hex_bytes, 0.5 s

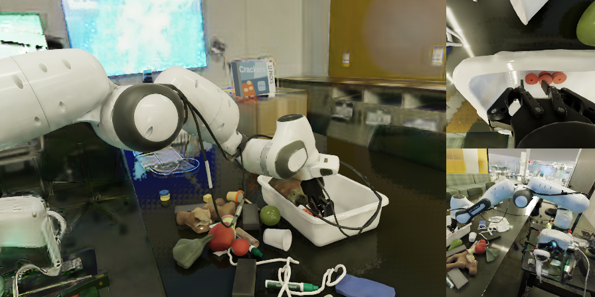R 268 485 793, 31 94 12, -34 -1 94, 51. Camera 528, -2 30 95, 100 7 0

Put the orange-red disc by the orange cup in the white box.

8007FB7FC800800800656
